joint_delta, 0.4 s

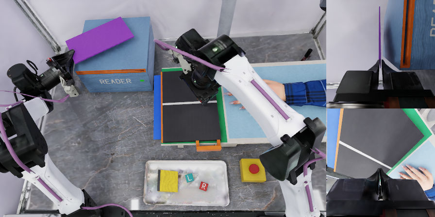R joints 38 126 134 -83 1 1, 346 -34 180, 21 14 -97, 60 -80 1, 0. L joints 29 116 67 43 72 91, 514 414 194, 73 -69 -3, -8 -4 -100, 4. Camera -4 4 835, 43 11 -89, 6 -99 -10

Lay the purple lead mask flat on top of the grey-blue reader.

R496502505492491490500 L509557512600501502496
